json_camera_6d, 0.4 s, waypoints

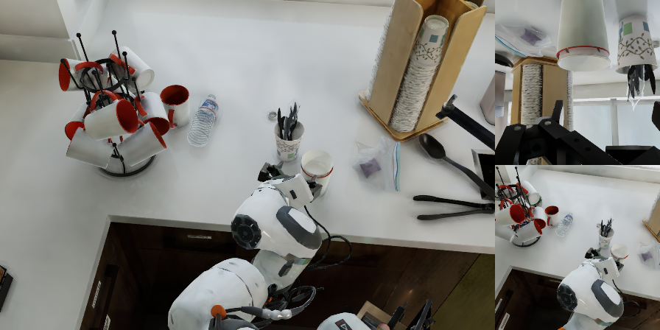R 128 17 1296, 39 -33 86, -89 -38 26, 88. Camera 1245, 0 -60 -80
{"arm": {"position": [0.128, 0.017, 1.296], "rotation": [-0.238, 0.864, 0.443, -0.890, -0.377, 0.256], "gripper": 0.088}}

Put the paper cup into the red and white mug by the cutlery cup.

{"arm": {"position": [0.138, 0.032, 1.295], "rotation": [-0.241, 0.886, 0.395, -0.884, -0.368, 0.287], "gripper": 0.088}}
